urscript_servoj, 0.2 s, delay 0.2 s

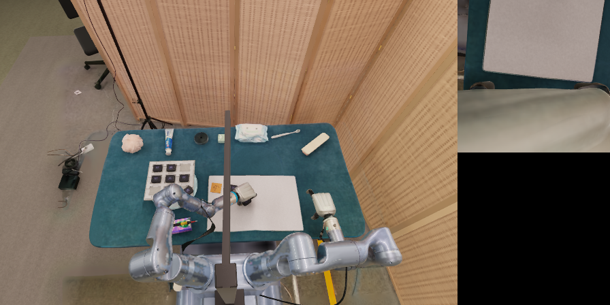R joints 5 -65 -1 -98 -85 78 -15, 287 -392 142, 23 38 -90, 95 9 29, 103, tips -24 69 138, -34 157 144, -32 80 87, -47 77 77, -62 78 66. L joints -82 -107 -4 -72 41 37 45, 362 -100 34, -11 -7 -99, 49 -87 1, 48, tips 1 87 125, 17 129 143, 24 77 98, 36 78 78, 52 78 69. Camera -129 -8 1287, 53 -1 -85, -3 -100 -1
servoj([0.0919, -1.1356, -0.0171, -1.7067, -1.4773, 1.3569, -0.2582]) # right
rq_move(0) # right
set_thumb([-0.024, 0.069, 0.138]) # right
set_index([-0.034, 0.157, 0.144]) # right
set_middle([-0.032, 0.080, 0.087]) # right
set_ring([-0.047, 0.077, 0.077]) # right
set_little([-0.062, 0.078, 0.066]) # right
servoj([-1.4372, -1.8677, -0.0759, -1.2582, 0.7091, 0.6416, 0.7776]) # left
rq_move(129) # left
set_thumb([0.001, 0.087, 0.125]) # left
set_index([0.017, 0.129, 0.143]) # left
set_middle([0.024, 0.077, 0.098]) # left
set_ring([0.036, 0.078, 0.078]) # left
set_little([0.052, 0.078, 0.069]) # left

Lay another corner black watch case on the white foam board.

servoj([-1.4286, -1.9197, -0.0793, -1.1880, 0.7381, 0.6246, 0.7537]) # left
rq_move(175) # left
set_thumb([0.001, 0.086, 0.125]) # left
